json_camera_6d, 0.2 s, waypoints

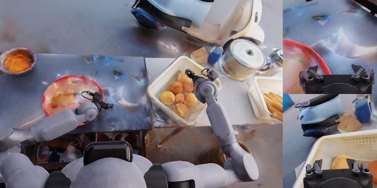R 306 -132 1104, -2 -40 91, 79 55 26, 65. L -229 49 1169, 14 -13 98, 90 44 -7, 90. Camera 1096, 16 -48 -86
{"right": {"position": [0.306, -0.132, 1.104], "rotation": [0.610, -0.730, -0.307, 0.792, 0.551, 0.263], "gripper": 0.065}, "left": {"position": [-0.229, 0.049, 1.169], "rotation": [0.421, -0.890, -0.175, 0.896, 0.438, -0.072], "gripper": 0.090}}

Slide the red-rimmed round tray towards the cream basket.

{"right": {"position": [0.317, -0.137, 1.107], "rotation": [0.618, -0.740, -0.266, 0.786, 0.564, 0.254], "gripper": 0.064}, "left": {"position": [-0.199, 0.052, 1.174], "rotation": [0.437, -0.882, -0.178, 0.884, 0.458, -0.099], "gripper": 0.090}}
